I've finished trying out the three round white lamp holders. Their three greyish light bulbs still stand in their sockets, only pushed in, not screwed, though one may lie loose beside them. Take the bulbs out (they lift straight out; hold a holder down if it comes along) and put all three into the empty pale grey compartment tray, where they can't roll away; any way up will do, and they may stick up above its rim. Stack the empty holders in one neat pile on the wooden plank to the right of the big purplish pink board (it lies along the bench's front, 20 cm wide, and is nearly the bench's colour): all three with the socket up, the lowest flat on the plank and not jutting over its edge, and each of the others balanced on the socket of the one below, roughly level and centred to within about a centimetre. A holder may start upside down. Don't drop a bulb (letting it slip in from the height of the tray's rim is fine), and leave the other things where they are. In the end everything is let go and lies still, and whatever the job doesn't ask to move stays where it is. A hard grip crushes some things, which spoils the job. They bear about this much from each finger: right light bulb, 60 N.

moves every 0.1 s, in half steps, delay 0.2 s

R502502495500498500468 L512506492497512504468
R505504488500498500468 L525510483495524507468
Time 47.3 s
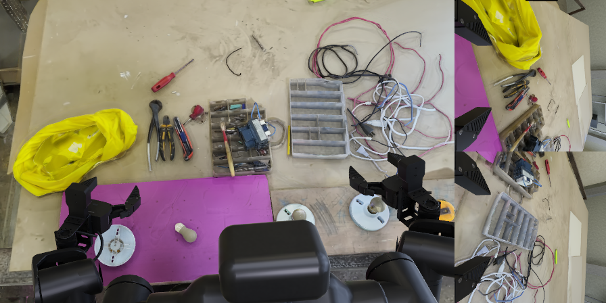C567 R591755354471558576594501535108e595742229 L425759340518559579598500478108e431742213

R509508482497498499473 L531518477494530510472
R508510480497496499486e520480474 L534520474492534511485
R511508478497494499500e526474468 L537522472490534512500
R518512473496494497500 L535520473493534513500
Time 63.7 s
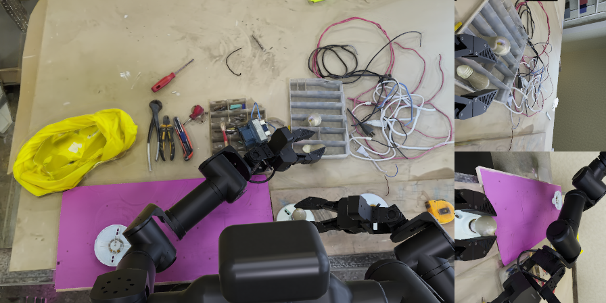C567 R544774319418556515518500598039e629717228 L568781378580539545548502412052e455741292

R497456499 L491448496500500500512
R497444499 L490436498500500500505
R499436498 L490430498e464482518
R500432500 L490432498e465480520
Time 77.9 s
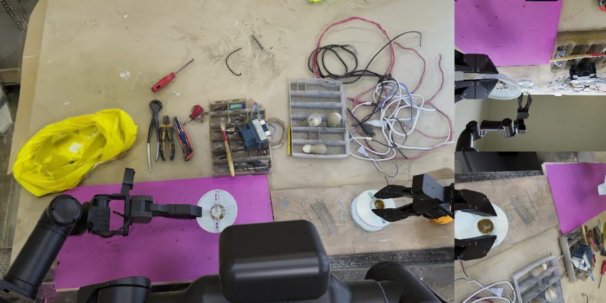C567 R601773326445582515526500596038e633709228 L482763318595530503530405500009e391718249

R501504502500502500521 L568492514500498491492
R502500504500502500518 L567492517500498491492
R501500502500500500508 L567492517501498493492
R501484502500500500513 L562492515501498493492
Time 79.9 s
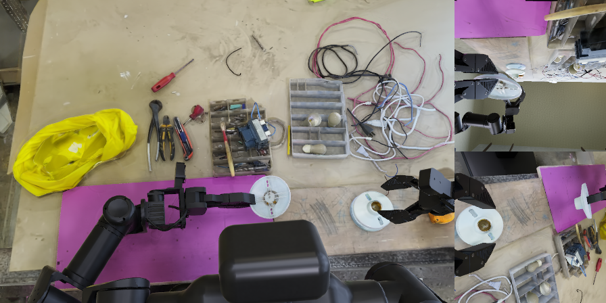C567 R601764326445582516527500596067e634708227 L516760326598519508519402501009e408737255

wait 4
L500500500525504501492
L500500500551508503492
R479496502500496509500 L500496500570512504492
R479496502500496509500 L501494497551510503492
R471496504501494511500 L502490495560512503492
R448490504502490517500 L501498497591518507492
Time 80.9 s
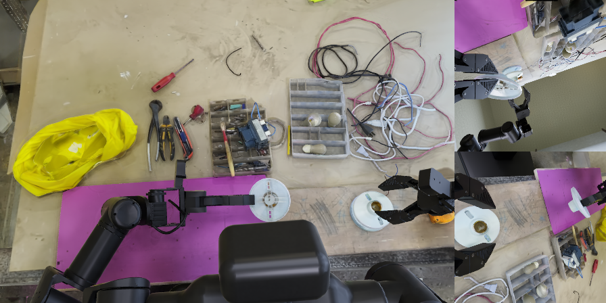C567 R598764326442580515526501597067e634709228 L516761326598518509520409464009e409738254

R435488504502488521500 L503496489603522508492
R433488505503488523500 L506498486603522508492
R433490505503488523500 L504502487601520508492
R433490505503488523500 L503504492601520508492e526520489
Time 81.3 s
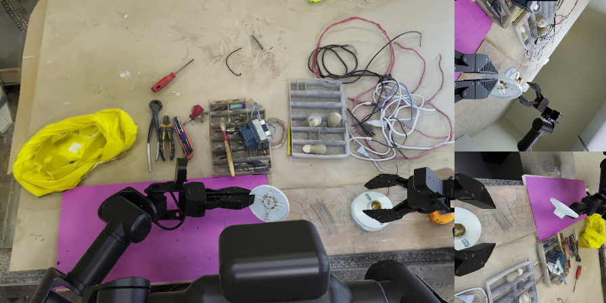C567 R587761326431572511519503598067e633711230 L516760327598518509516453413009e408738252

R432490508503488523500 L502504495600520507492e535526498
R432490508503488523500 L500504500600518507492
R432488508503488523500 L496504502601516508492
R432488508503488523500 L496502505603518508492
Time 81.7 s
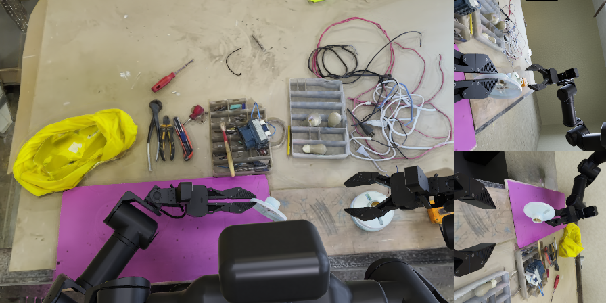C567 R573759327419559505509503600067e632716235 L517760326598518507502529404009e413741251

R432488508503488523500 L495500507603518508492
R433490505502490521500 L497498511596516507492
R433490505502490521500 L496496509589514506492
R430492505501490520500 L494494510570510504492
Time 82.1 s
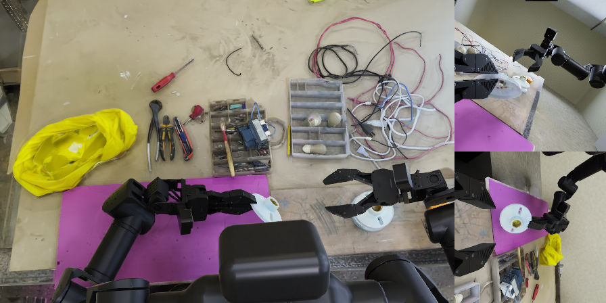C567 R560756327411546499501502600067e631720240 L517761325598518507489582444009e418744257

R430496505501492515500 L494492510554508504492
R459498503502496508500 L496492509530504500492
R465500502 L497490508509500500492
R461502502501500502500 L497498504
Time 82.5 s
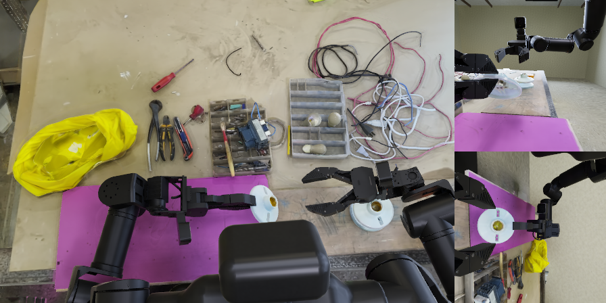C567 R546755328406533493493501600067e627726246 L516761325598518507482598497009e425747261

R456500498500498504500 Le475488499
R473502500 Le470486500
R479502499 L497504499
R479502499
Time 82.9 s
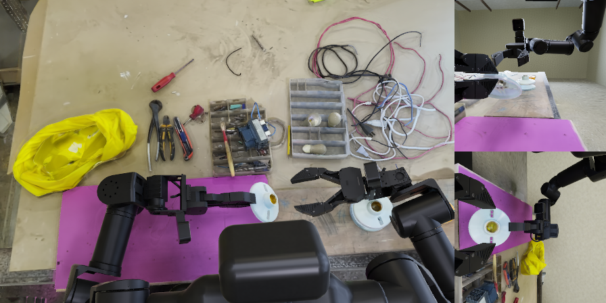C567 R539755328405531493492501600067e625729247 L516760326598518508482598499009e424746262

R479500499e488512502
R483500502e488512504 Le476488501
R485500501 Le473486500
R487502500
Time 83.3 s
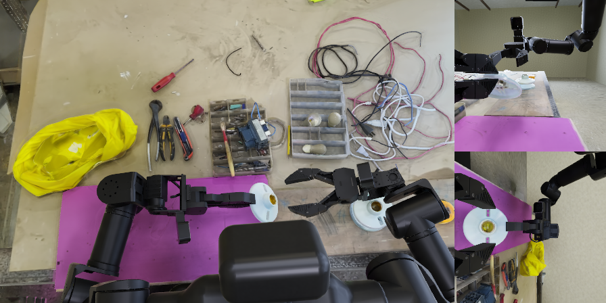C567 R535755327405531493493501600067e624730247 L516760326598518508482598499009e423746262

R487502500
R485500501
R490500503
R496500502 Le482490500
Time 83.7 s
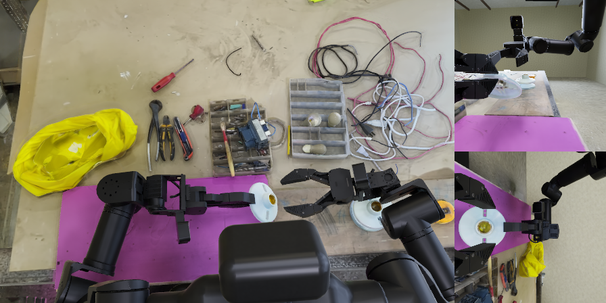C567 R532755327405531492492501600067e623731248 L516761326598518507482598499009e420744263

Le485492501
hold
hold
hold
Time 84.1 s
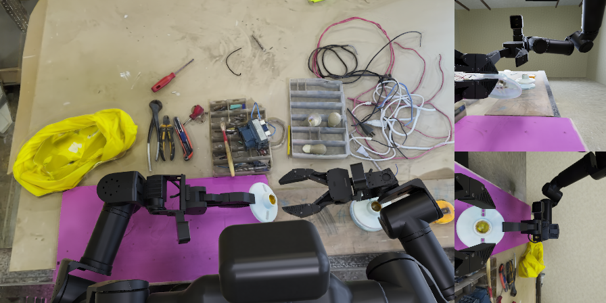C567 R531755327405531492492501600067e623731248 L516761326598518507482598499009e418743263

hold
hold
hold
hold
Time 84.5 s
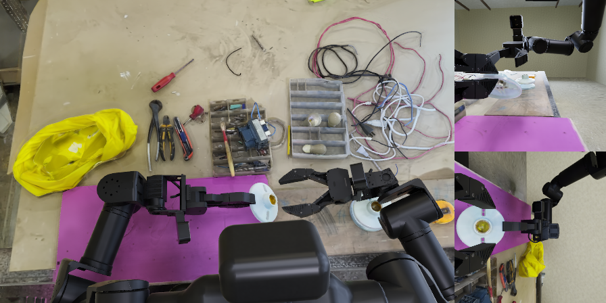C567 R531755327405531493492501600067e623731248 L516761326598518507482598499009e418743263

hold
R494512501500500500493
R487522500502500499493
R484526499499500498494
R486520498
R491514500
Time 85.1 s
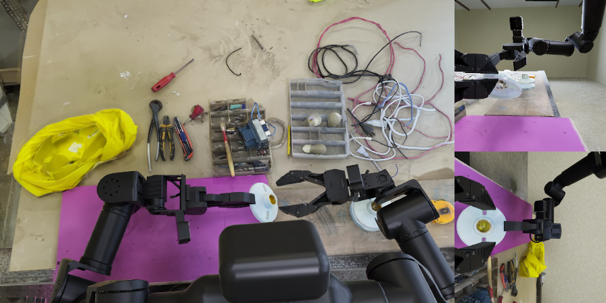C567 R529758327405531493492500600062e622732248 L516761326598518507482598499009e418743263

R493512499
R494512501
R491512500
R493510499
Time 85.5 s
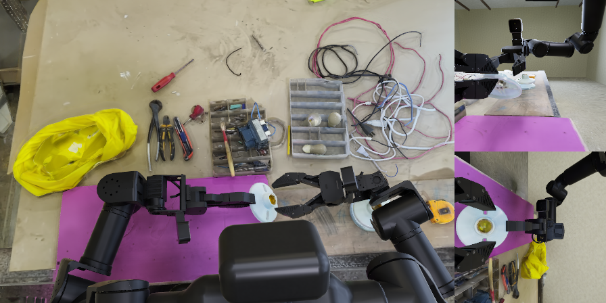C567 R527761327405532493492501600060e620733249 L516761326598518507482598499009e418743263

R493510499
R494510501
R496506500500500500460
R498502501500500500460
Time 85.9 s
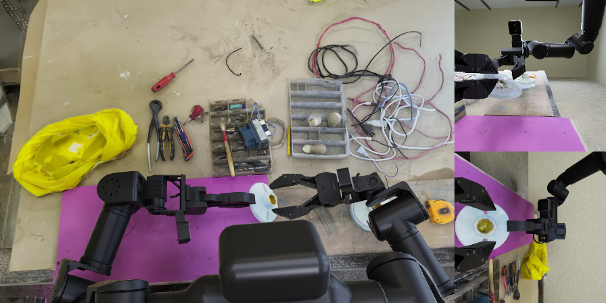C567 R526763327405532493492501600060e619734249 L516761326598518507482598499009e418743263

R500502500500500500460
R500502500500500500461
R500502500500500500461
R502502499500500500461
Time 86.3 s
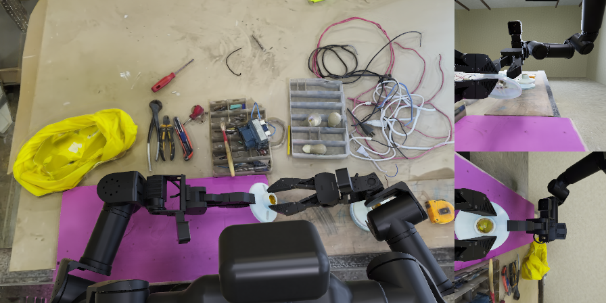C567 R525763327405532493492500600039e619735249 L516761326598518507482598499009e418743263

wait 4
L500498500499500498522
L500498500499500498522
L500500500500500500518
L500502500500500500507
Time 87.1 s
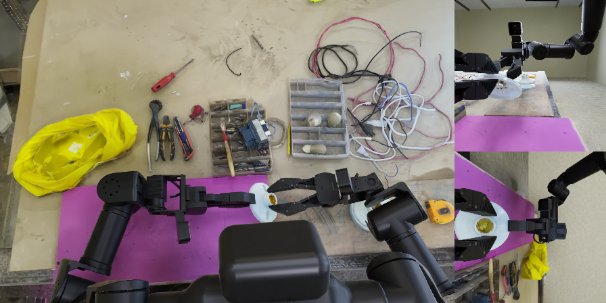C567 R525764327405532493492500600039e619735249 L516760326598518507482598499017e418743263

R517500502 L483498498500500500522
R533504503 L467494497500500500521e468480494
R552506505499502494490 L449494497501498502516e455472492
R562504502498504488490 L444494495501500502506
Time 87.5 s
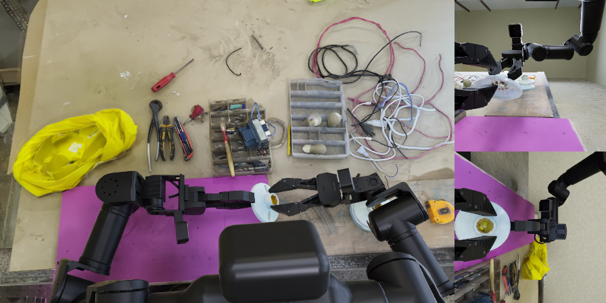C567 R527764327405531492492500600039e620734249 L514760326598517507483599499039e417742263

R559498501499506485490 L443492494
R553494497499506485490 L442494496
R551494498499508485490 L439494495
R551494498500508482490 L439494495e455462492
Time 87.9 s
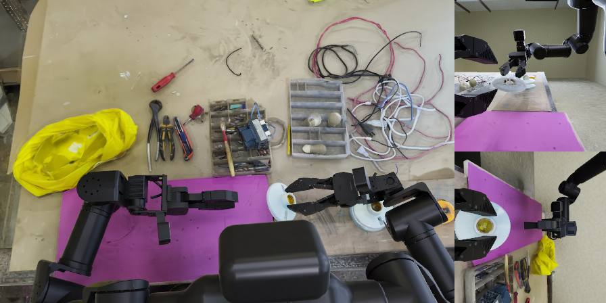C567 R538765328408538495495502600039e624730247 L505758325598517507483598500049e410738261

R551492498500506482490 L463498499e464466496
R551490498500506482490 L488504499
R551490498498506483490 L503502496
R550490497499506485490
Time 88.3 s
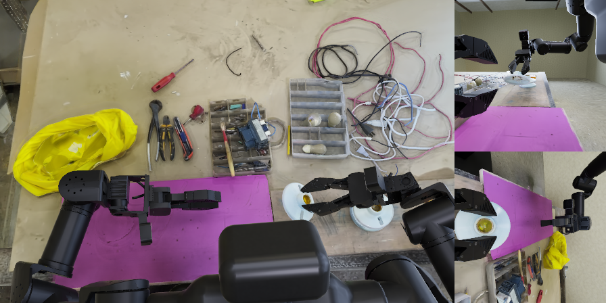C567 R550764327414550499501503600039e630723242 L494756325598518508482598499049e403731260

R551488498501506484490e509480478
R551486498500508482490 Le485482501
R547484500501508484490 Le483480502
R546484497499506485490
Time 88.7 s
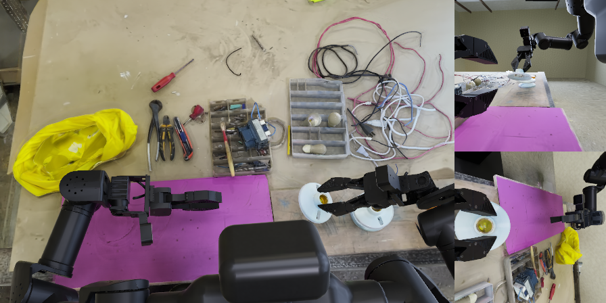C567 R561762327420560503507504600039e632718239 L494756325598517508483598499049e402731260

R548486498498506483490
R549486499500506482490
R551488498500506482490
R551490498500506482490 Le486484503
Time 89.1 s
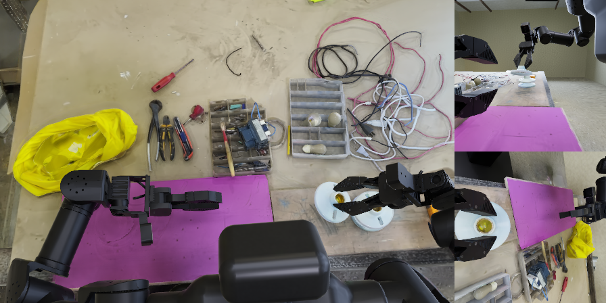C567 R571759327428569506513504599039e634714236 L494756324598518508482598499049e401729261

R551494498500506482490 Le486484503
R549498499499506485490
R549500499499506485490
R552502500498506483490
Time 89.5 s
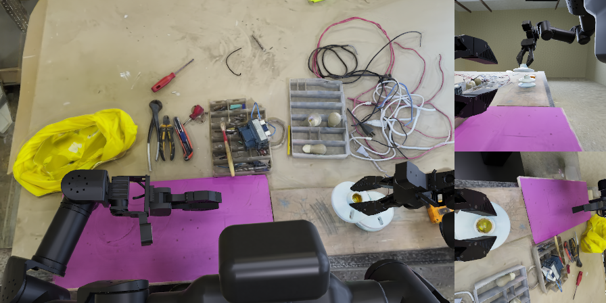C567 R582758327438578509518503598039e635710233 L494757324598518508482598499049e399728261

R549504499498506483490
R546506498500506482490
R544506498499506485490
R541504497500506487490
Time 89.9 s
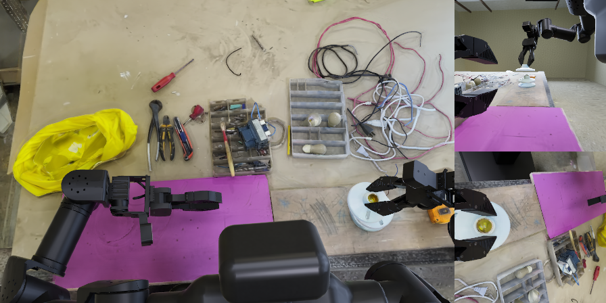C567 R593759327448585511523502597039e636707232 L494757324598518508482598499049e399727261

R529506499499504489490 Le490488503
R515508499 Le490488503
R504522500
R503540501
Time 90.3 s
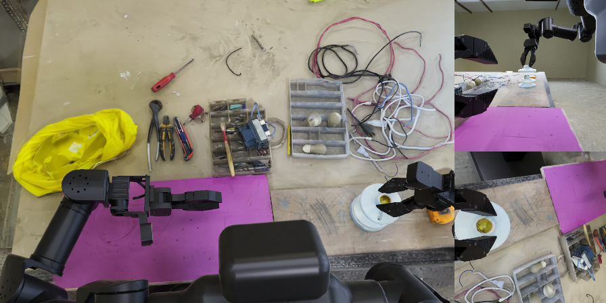C567 R600760326455589512527501596039e637705231 L494756324598517508483598499049e398726261

R499538498
R499528498
R500514500500500500519
R500506500500500500519
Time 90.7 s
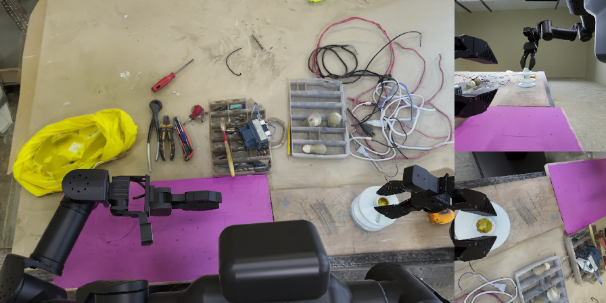C567 R600766326456589512527501596039e637706230 L494757324598518508482598499049e398726261

R498500501502500499517
R500500500502500499508
R498482501500500500513
R498464501500500500511
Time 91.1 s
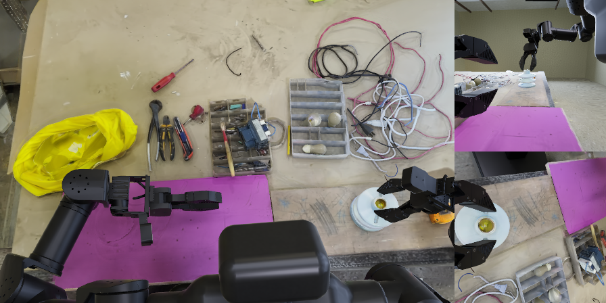C567 R601768326456589512527500596056e636706230 L494757324598518508482598499049e398726261

R501446502502500499508
R504438503
R513440500502500499518 Le494490501
R520446499502498499517 Le492490502
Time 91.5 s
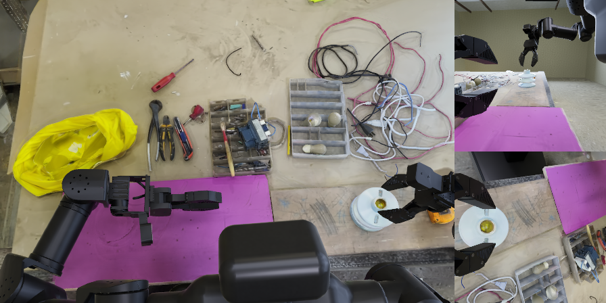C567 R601760326456589511527501596067e637705230 L494757324598518508482598499049e398726261

R520456499502500499513e509476495
R512474501503500501505e509472495
R514482497
R516482496
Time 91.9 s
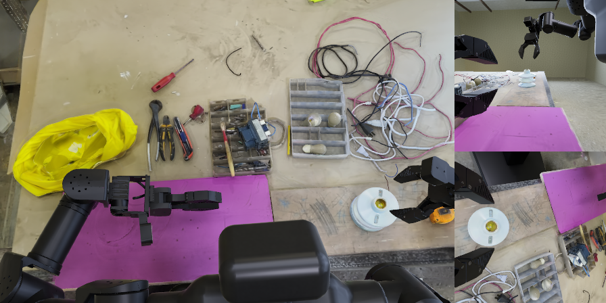C567 R604751325456589512527501596083e638703230 L494757324598518508482598499049e397725262

R514482497
R511486499e507478496
R508488498e507472496
R510490497
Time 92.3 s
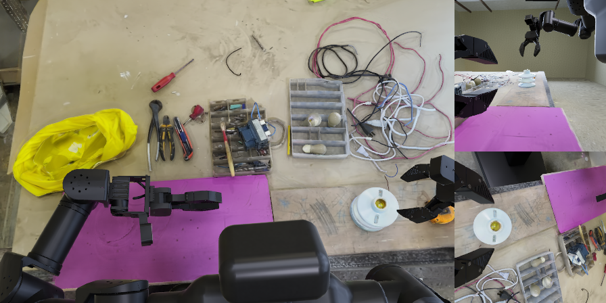C567 R606747325456589512527500596084e638700229 L494757324598518508482598499049e397725262

R508490498
R508490498
R508490498e505480497
R504494500e505480497
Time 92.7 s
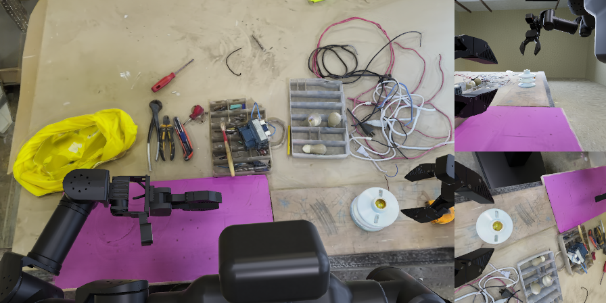C567 R608745324456589512527500596084e639697229 L494757324598518508482598499049e397724262

hold
hold
hold
hold
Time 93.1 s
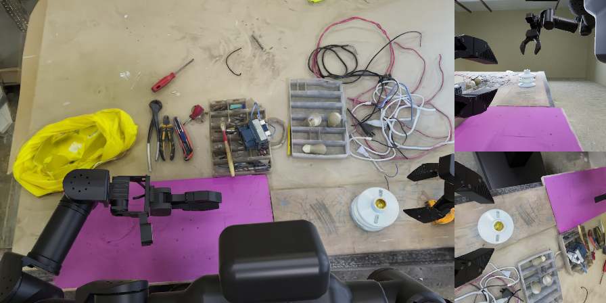C567 R609744324456589512527500596084e640695228 L494757324598518508482598499049e397724262

hold
hold
hold
hold
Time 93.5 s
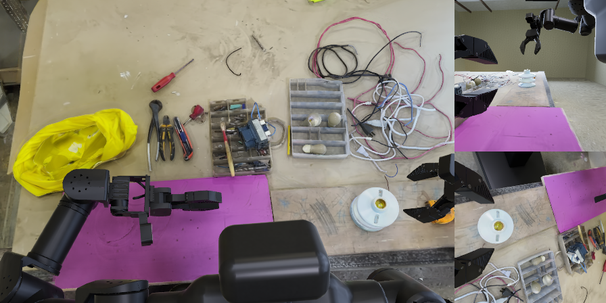C567 R609744324456589512527500596084e640695228 L494757324598518508482598499049e397724262

hold
hold
hold
hold
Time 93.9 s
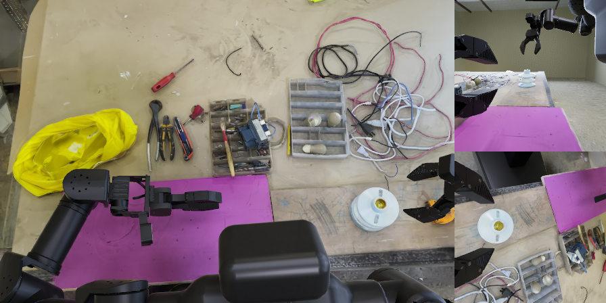C567 R609744324456589512527500596084e640695228 L494757324598518508482598499049e397724262

hold
hold
hold
hold
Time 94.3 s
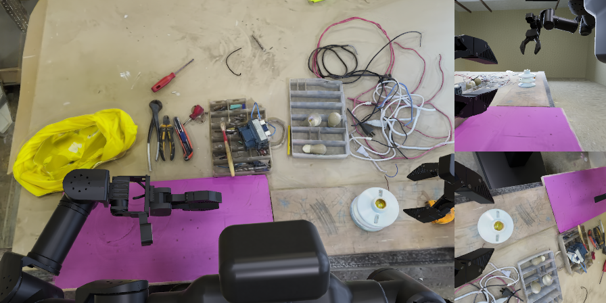C567 R609744324456589512527500596084e640695228 L494757324598518508482598499049e397724262

done
